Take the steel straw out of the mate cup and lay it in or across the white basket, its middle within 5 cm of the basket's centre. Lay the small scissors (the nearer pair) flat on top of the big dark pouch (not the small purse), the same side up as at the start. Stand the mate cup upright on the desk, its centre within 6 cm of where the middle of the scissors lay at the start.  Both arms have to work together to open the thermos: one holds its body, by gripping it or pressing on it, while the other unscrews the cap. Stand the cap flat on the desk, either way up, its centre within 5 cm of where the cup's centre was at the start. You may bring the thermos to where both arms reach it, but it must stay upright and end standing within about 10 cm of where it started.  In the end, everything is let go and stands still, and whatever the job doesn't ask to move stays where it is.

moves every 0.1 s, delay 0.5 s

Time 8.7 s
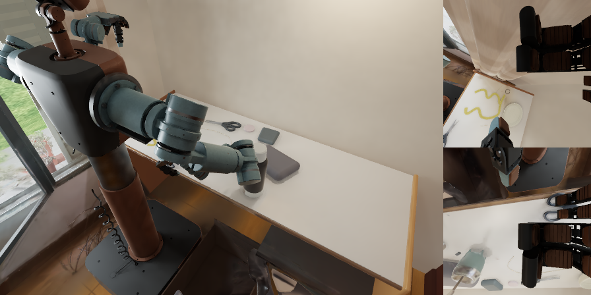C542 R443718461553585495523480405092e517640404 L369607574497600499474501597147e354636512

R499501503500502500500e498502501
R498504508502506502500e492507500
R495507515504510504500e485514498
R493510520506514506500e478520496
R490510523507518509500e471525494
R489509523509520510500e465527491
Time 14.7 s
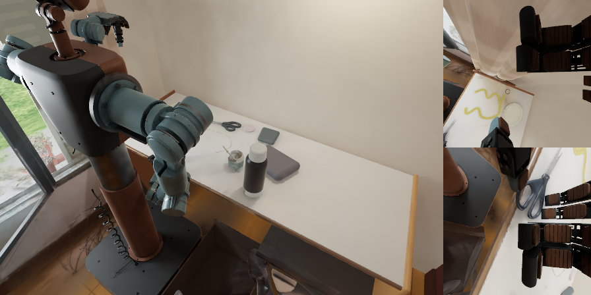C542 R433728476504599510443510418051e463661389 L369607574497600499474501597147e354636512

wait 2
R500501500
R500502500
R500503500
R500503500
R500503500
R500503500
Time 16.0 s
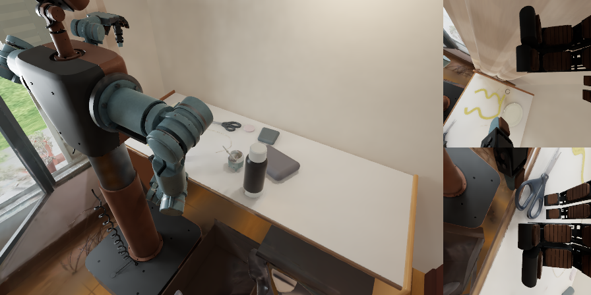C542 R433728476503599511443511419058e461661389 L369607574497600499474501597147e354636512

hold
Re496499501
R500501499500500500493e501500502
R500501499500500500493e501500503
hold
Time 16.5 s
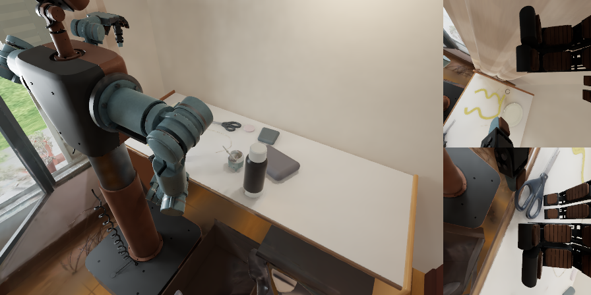C542 R434728476504599510443511419053e462661389 L369607574497600499474501597147e354636512

hold
hold
hold
hold
hold
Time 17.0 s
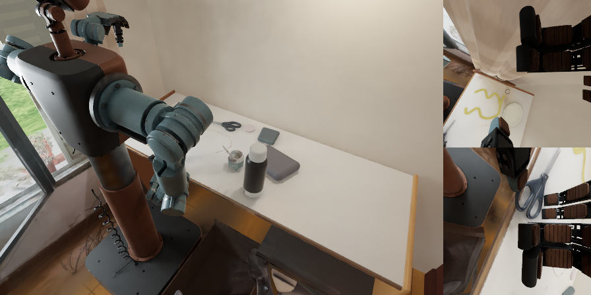C542 R433728476503599510443510419048e463661389 L369607574497600499474501597147e354636512

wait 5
R500497500
R500493500
R501493500500500500512
R501494500500500500512
R500496499500500500537
R499499499500500501533
R498500498500500501515
hold
hold
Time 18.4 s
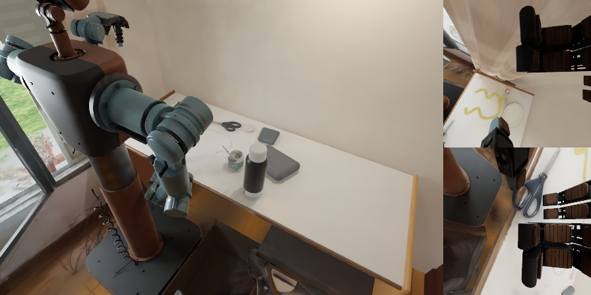C542 R433727475504600508443509418055e465662388 L369607574497600499474501597147e354636512

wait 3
R501501499501497499500
R502502497501495499500
R503503496500495500500
R502502497500496500500
R502502498501496499500
R501502499
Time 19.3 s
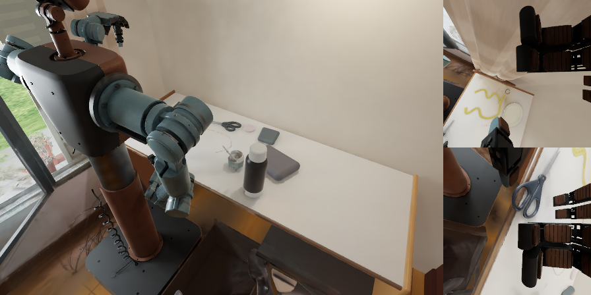C542 R433727474504600509444509418087e467662388 L369607574497600499474501597147e354636512

R501503500
R500503500
R500502500
R500502500
R500502500
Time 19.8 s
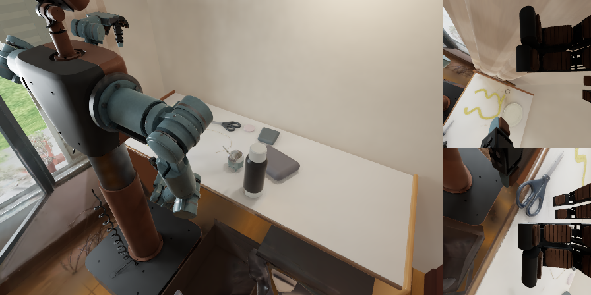C542 R434727473503599510450510414087e471662387 L369607574497600499474501597147e354636512

R500503500
R500502500
R500501500500500500490
R500501500500500500490
R500501500500500500484
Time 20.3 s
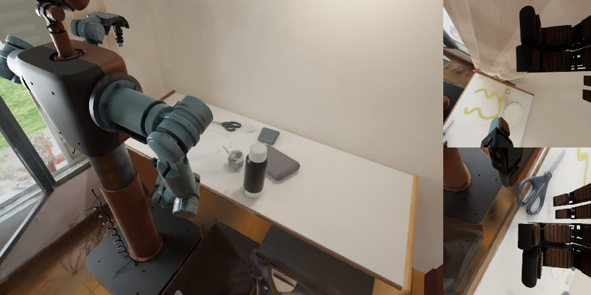C542 R435729473504599511450511414087e471662387 L369607574497600499474501597147e354636512

R499501500500500500489
R499501500500500500479
R500501500500500500483
hold
hold
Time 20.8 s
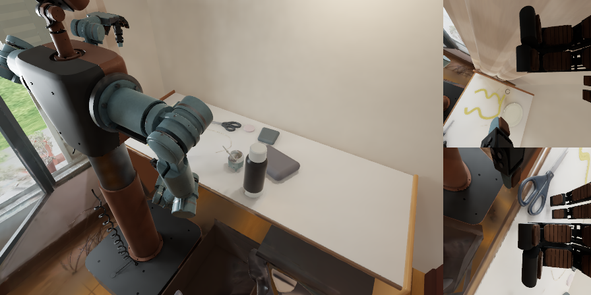C542 R435729473504599511450511414066e470662388 L369607574497600499474501597147e354636512

hold
hold
R500499500
R500498500
R499498500
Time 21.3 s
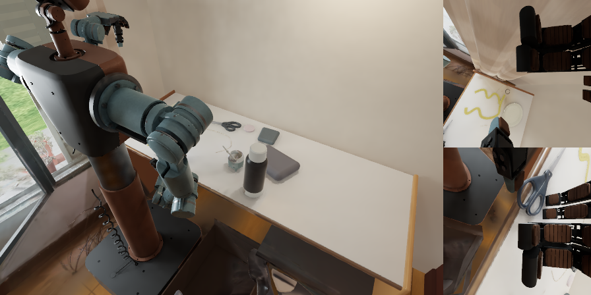C542 R434729473503599511450511414054e469662388 L369607574497600499474501597147e354636512

R500498500
hold
hold
hold
hold
R500498500e503500500
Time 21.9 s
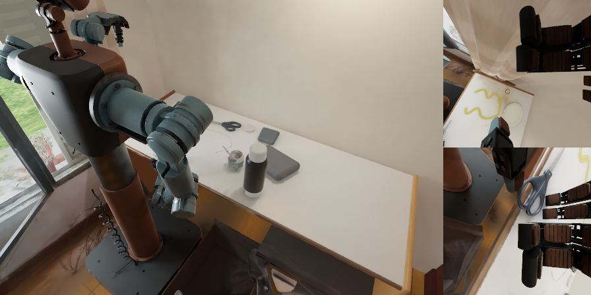C542 R434729472504599511451511414053e470662387 L369607574497600499474501597147e354636512

R501493501e510500500
R502485504e517500500
R504480506e521500500
R504479506e519499500
R503485504e513499499
R501494501e505500499
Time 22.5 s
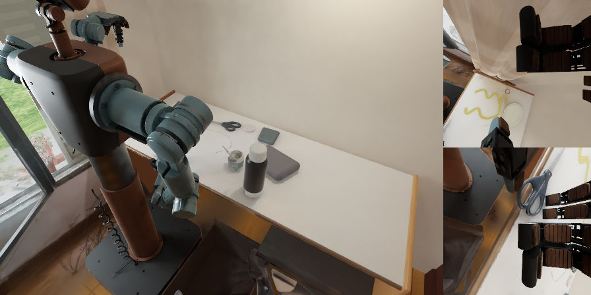C542 R433728472504599510451511413053e472662387 L369607574497600499474501597147e354636512

hold
hold
hold
hold
R505499501e505499500
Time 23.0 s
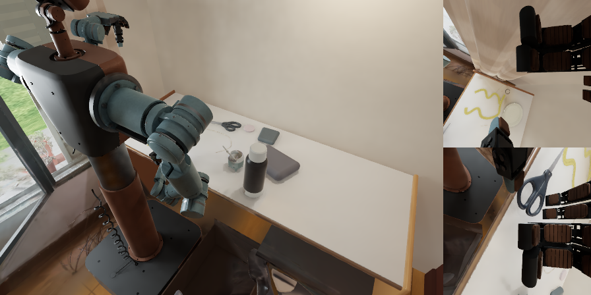C542 R435720475504599510450511414053e479662387 L369607574497600499474501597147e354636512

R516497504e516498501
R533493509499501500500e530495501
R547487512e543491501
R557477515499501501500e553485500
R562466517e557479498
R563454517502501501500e557473495
R560444514504501501500e554469492
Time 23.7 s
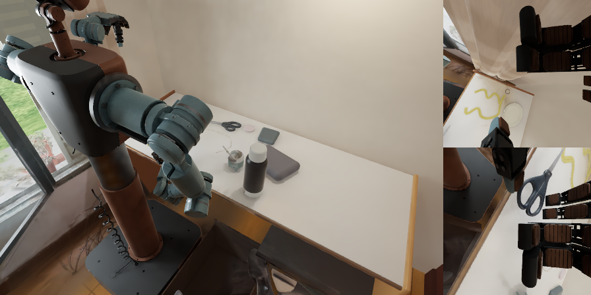C542 R442719476504599510451510414053e487660387 L369607574497600499474501597147e354636512

R553438511505501500500e548466489
R544437508505500500500e540467487
R533443504505499500500e532470486
R524454501504499500500e523476488
R513472500e513485492
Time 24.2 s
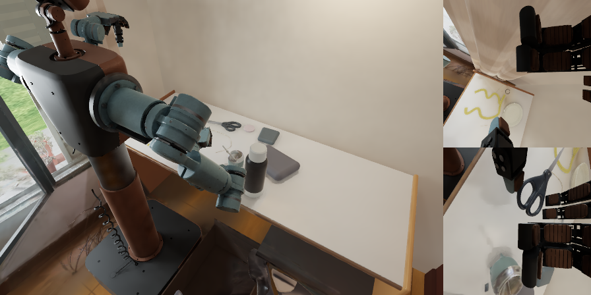C542 R473699484502599511449510414053e512650385 L369607574497600499474501597147e354636512

R505489500e505495497
R501498500
hold
hold
hold
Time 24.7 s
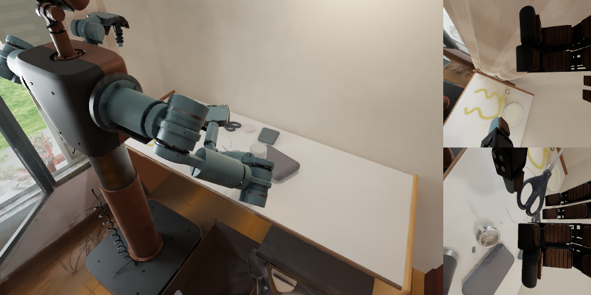C542 R488674486501598517450516415053e528637380 L369607574497600499474501597147e354636512

R508501499500501499500e502498497
R532504498499503498500e509490490
R563507496498506498500e516479481
R592506489497509497500e520470473
R611500480496513497500e519464466
R622492470496516497500e515463462
R618485461497517498500e510465461
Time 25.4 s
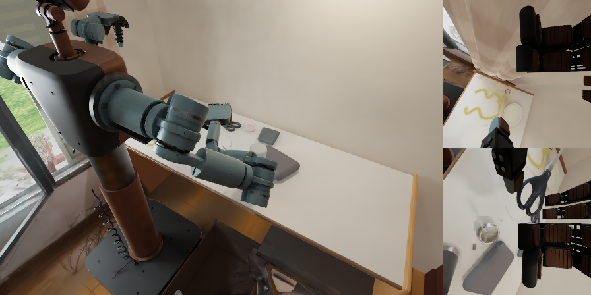C542 R493674486501599516449514415053e531632376 L369607574497600499474501597147e354636512

R606480456498517499500e505469464
R582481460499514500500e501476471
R550487473499509500500e499486482
R519494489500504500500e499495493
R504498498
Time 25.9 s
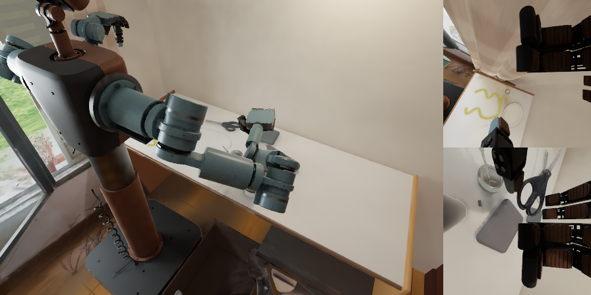C542 R549673474506599509430511429053e539618362 L369607574497600499474501597147e354636512

hold
hold
hold
R501506500e500502502
R506521500499501501500e500508509
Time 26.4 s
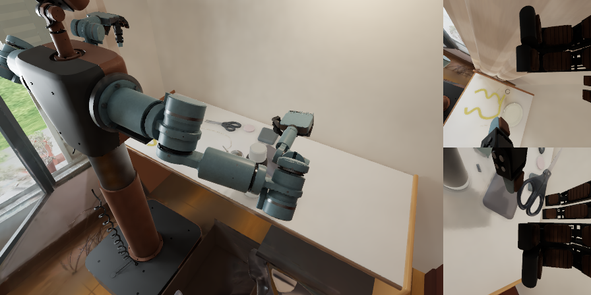C542 R572668462507600507421510439053e540611354 L369607574497600499474501597147e354636512

R510539500499503502500e500515518
R509552499499503501500e498523525
R505558498498502500500e495528528
R500558499e491531528
R494552500500498499500e488531527
R489542501500496498500e487528523
R488531502500496498500e488522517
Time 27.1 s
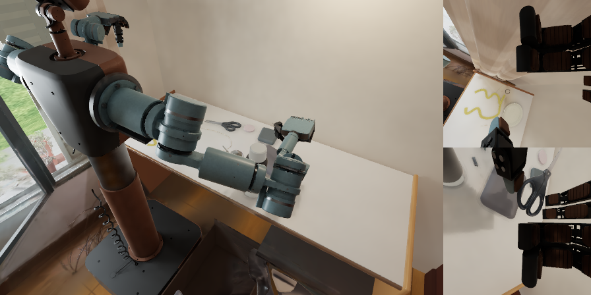C542 R576681462505600507419509442053e539616359 L369607574497600499474501597147e354636512

R491518502e492514510
R496507500e497505504
hold
hold
hold
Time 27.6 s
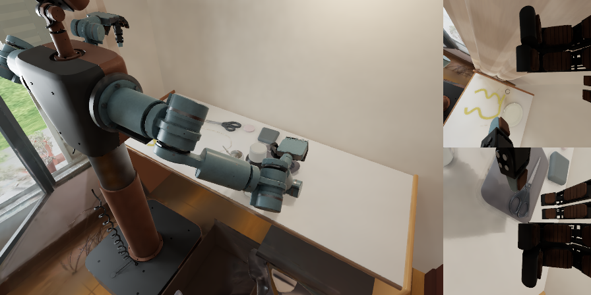C542 R573706462507600507421510440045e534629371 L369607574497600499474501597147e354636512

hold
R504501498499497501532
R507501496498494503532
R510500496497494502515
R510501496497495501500
